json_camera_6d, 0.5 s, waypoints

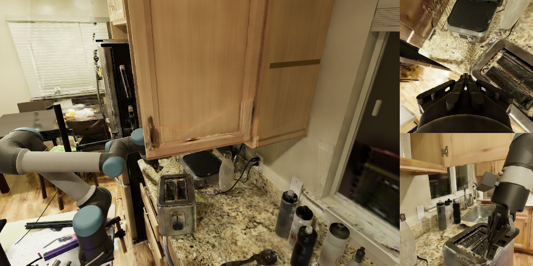R -227 195 1181, 10 63 77, 76 45 -47, 1. Camera 919, 0 -91 -42
{"arm": {"position": [-0.227, 0.195, 1.181], "rotation": [0.641, -0.632, 0.435, 0.760, 0.448, -0.471], "gripper": 0.001}}

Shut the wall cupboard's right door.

{"arm": {"position": [-0.007, 0.228, 1.076], "rotation": [0.633, -0.771, -0.071, 0.734, 0.627, -0.261], "gripper": 0.000}}
